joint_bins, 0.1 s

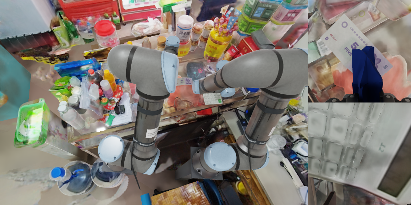R joints -83 -117 -127 -18 69 -110, 521 -398 6, 17 -34 -93, 90 43 0, 87. L joints -101 -120 -103 -48 90 -93, 561 -11 49, -1 0 -100, 99 -15 -1, 27. Camera -147 47 994, 46 2 -89, 7 -100 1

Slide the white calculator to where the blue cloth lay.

130 132 127 119 139 137 254 128 128 128 128 128 128 1
